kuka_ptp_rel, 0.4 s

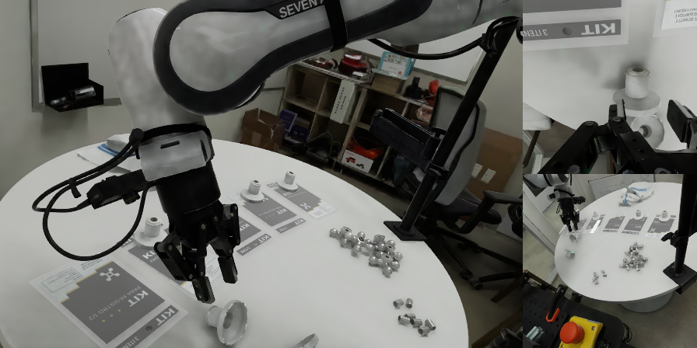R joints -15 77 43 -68 -40 95 -149, 564 143 67, -53 -8 -85, 3 -100 8, 45. Camera 380 460 403, 43 -81 -41, -80 -55 25

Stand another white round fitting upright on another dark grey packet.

PTP_REL {A1 -0.28, A2 -0.41, A3 -0.04, A4 -0.75, A5 -0.07, A6 0.49, A7 0.46}
GRIP(46.0)
